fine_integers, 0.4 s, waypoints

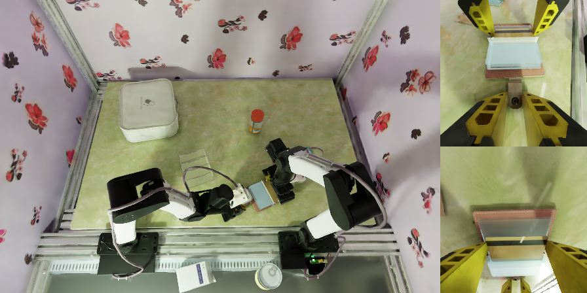R 193 -214 19, -3 5 -100, -92 -38 1, 84. L 140 -85 13, 27 -71 -65, -94 -35 0, 20. Camera -170 0 972, 50 -1 -87, -1 -100 0
19312,-21437,1921,-25875,17344,863,8442,14002,-8467,1287,20490,-14142,9382,2025

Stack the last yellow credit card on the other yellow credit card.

19614,-22203,2024,-26133,17307,450,8156,14007,-8463,1288,20481,-14166,9390,1612
